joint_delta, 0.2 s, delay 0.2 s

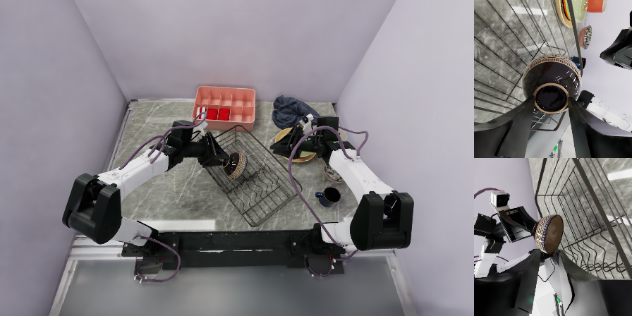R joints 2 78 53 -19 -49 45, 310 -151 206, 45 77 -45, -9 -46 -88, 29. L joints -25 86 53 -10 35 -51, 284 44 170, 31 -79 -53, 1 -56 83, 51. Camera -126 10 857, 51 -2 -86, -1 -100 2

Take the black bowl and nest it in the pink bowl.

R540453425774429752501 L519477409795577320459
